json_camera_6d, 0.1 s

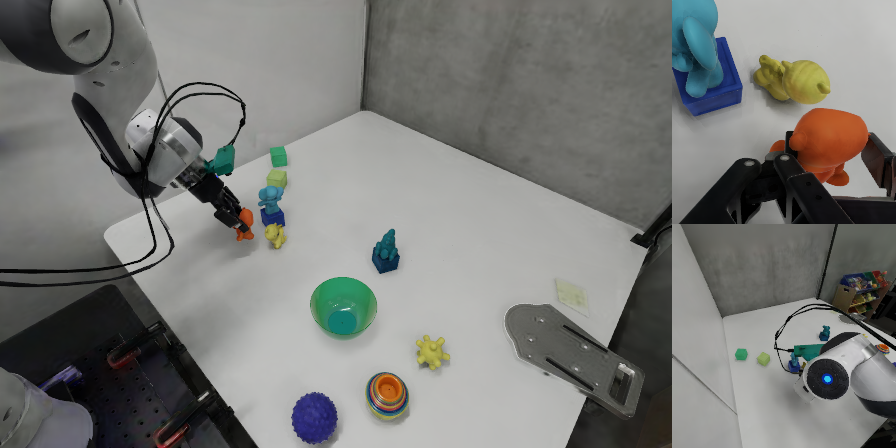R -244 -2 927, 54 65 54, 20 52 -83, 52. Camera 750, 2 -72 -69
{"arm": {"position": [-0.244, -0.002, 0.927], "rotation": [0.818, -0.556, -0.145, 0.204, 0.517, -0.831], "gripper": 0.052}}

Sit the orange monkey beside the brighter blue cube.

{"arm": {"position": [-0.257, -0.033, 0.965], "rotation": [0.664, -0.684, -0.300, 0.172, 0.531, -0.830], "gripper": 0.012}}
